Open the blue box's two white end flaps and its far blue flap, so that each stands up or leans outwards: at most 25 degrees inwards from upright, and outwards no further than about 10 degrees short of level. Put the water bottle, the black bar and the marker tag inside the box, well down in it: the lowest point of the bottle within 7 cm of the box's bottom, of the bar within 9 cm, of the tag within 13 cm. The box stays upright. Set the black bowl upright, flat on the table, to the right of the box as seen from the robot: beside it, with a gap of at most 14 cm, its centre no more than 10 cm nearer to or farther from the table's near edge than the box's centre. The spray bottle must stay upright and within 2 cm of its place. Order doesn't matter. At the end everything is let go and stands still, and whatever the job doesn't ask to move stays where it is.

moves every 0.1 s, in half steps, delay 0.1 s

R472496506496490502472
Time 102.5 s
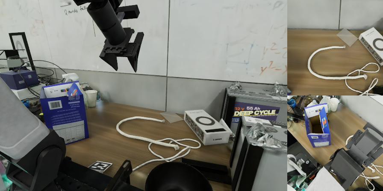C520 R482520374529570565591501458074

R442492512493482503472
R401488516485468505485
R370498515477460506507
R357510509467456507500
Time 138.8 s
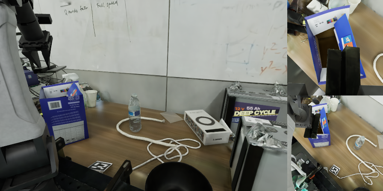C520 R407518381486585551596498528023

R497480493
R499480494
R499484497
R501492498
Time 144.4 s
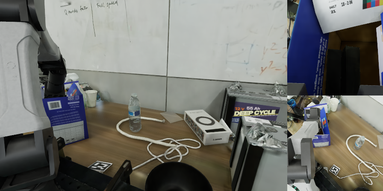C520 R392568397450580533579527555023

R510488507
R506488506
R499490504
R497490501
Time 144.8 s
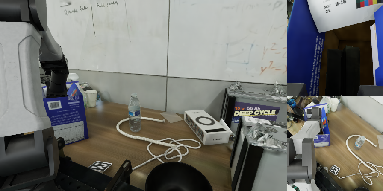C520 R394568398450580532579528554023

R499492502
R499492502
R499492502
R499494502
R499496502
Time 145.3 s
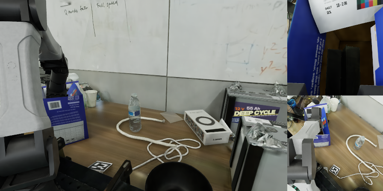C520 R394567398450580533579528555023

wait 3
R496492509503502499490
R492482519504504501490
R488474526508504503490
R485472526511506502490
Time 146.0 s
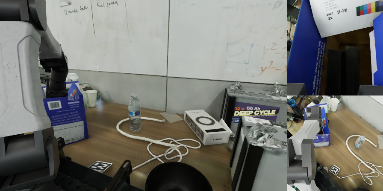C520 R393564400449578535579527555023

R486474522512508503490
R485468523516510505490
R483460529517508504490
R479454532517506504490
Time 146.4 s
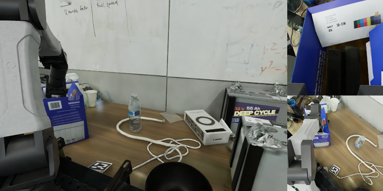C520 R392560402448576539579526555023

R481450533513504492490
R483446529511504483490
R491448521504502472490
R504466508499500461490
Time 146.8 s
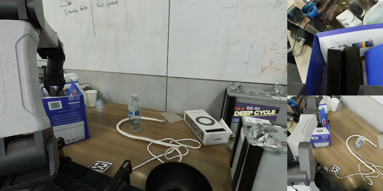C520 R389550408449573545580521557023

R520484492490502453490
R530506484485502447490
R543518468482504447490
R551520455481504449490
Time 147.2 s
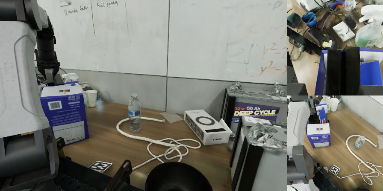C520 R388533411459577549581505559023

R558520438483506453490
R557508432488504461490
R553504423492504466490
R553496415496502473490
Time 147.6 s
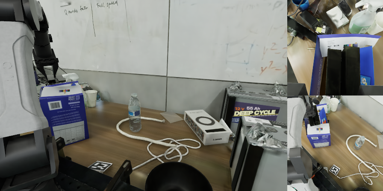C520 R394532404471584545582497558023

R550512413497502479490
R547534418495502482490
R532542447495502485490
R516538479499502487490
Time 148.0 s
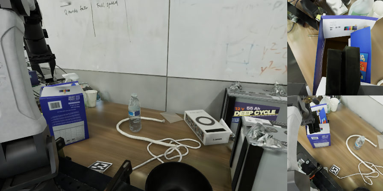C520 R402530388477587543581493558023

R493516517501502491490
R483498537502502494490
R466500552502502501490
R458518553498502506490
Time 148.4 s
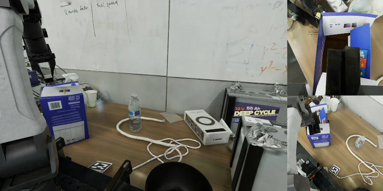C520 R400525393475585547582492557023

R460544538490502508490
R468554527487504506490
R466548526490504508490
R465538527493504510490
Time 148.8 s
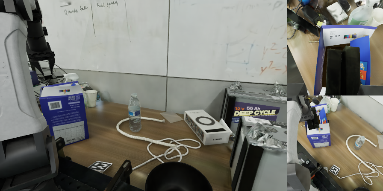C520 R397527396473585545582495557023

R466534530496504509490
R466534533496504509490
R467536531496504509490
R469538532496504509490
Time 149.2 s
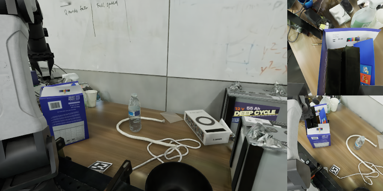C520 R394528398470584544582499557023

R467538531496504509490
R469536532497504508490
R476534530497504505490
R481534526498504503490
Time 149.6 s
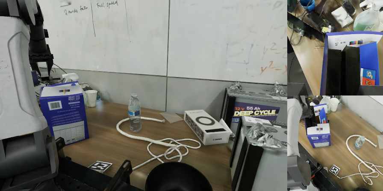C520 R392528399467584544582502557023

R484534521
R485536519
R485536519
R485536519
